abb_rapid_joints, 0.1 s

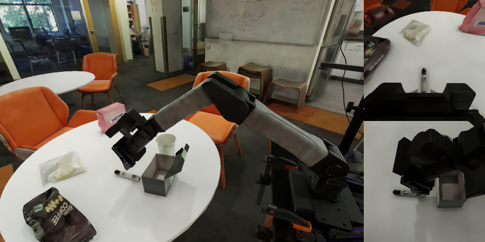R joints 1 152 115 -10 1 1, 618 7 72, 68 -1 -73, -1 -100 1, 37. Camera 224 456 573, 31 -82 -49, -94 -35 -3
MoveAbsJ [0.9,151.8,115.0,-10.2,1.4,0.9], vmax, fine, tool0;
g_MoveTo 36.6;

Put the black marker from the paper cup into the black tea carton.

MoveAbsJ [0.9,154.2,112.5,-7.3,0.9,0.7], vmax, fine, tool0;
g_MoveTo 36.0;
